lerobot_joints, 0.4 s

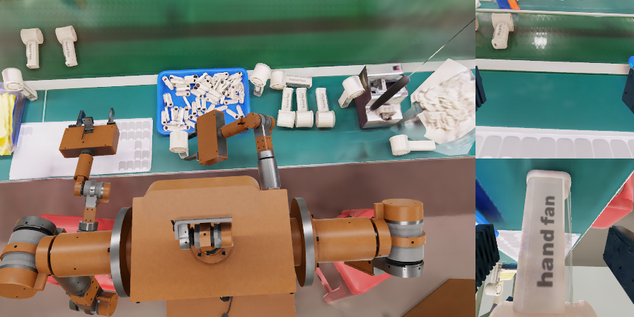R joints 112 -115 -89 -75 23 92 97, 363 105 70, -1 73 -69, -100 -3 -2, 68. L joints -66 -89 103 -130 22 38 -19, 468 392 145, 94 1 -35, 2 -100 3, 88. Camera -49 -39 1253, 29 -2 -96, -5 -100 0
{"right_j1.pos": 111.5, "right_j2.pos": -115.1, "right_j3.pos": -88.8, "right_j4.pos": -75.0, "right_j5.pos": 22.6, "right_j6.pos": 91.9, "right_j7.pos": 97.1, "right_grip.pos": 77, "left_j1.pos": -65.7, "left_j2.pos": -89.1, "left_j3.pos": 102.9, "left_j4.pos": -130.2, "left_j5.pos": 21.6, "left_j6.pos": 38.2, "left_j7.pos": -18.9, "left_grip.pos": 100}

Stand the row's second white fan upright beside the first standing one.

{"right_j1.pos": 121.5, "right_j2.pos": -105.3, "right_j3.pos": -95.2, "right_j4.pos": -81.7, "right_j5.pos": 23.9, "right_j6.pos": 107.6, "right_j7.pos": 90.0, "right_grip.pos": 77, "left_j1.pos": -65.4, "left_j2.pos": -89.3, "left_j3.pos": 102.9, "left_j4.pos": -130.0, "left_j5.pos": 21.8, "left_j6.pos": 37.8, "left_j7.pos": -18.9, "left_grip.pos": 100}
